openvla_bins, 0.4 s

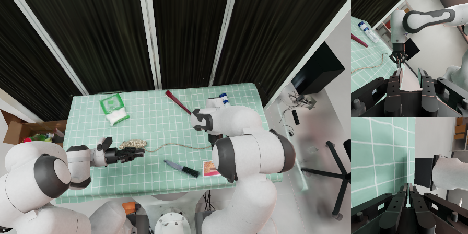R 213 225 1124, 8 96 26, 6 26 -96, 2. L -166 169 1012, 100 -9 3, 6 25 -97, 30. Camera 1179, 0 -42 -91

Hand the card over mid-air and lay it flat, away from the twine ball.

128 128 128 128 128 128 91 128 128 128 128 127 128 91
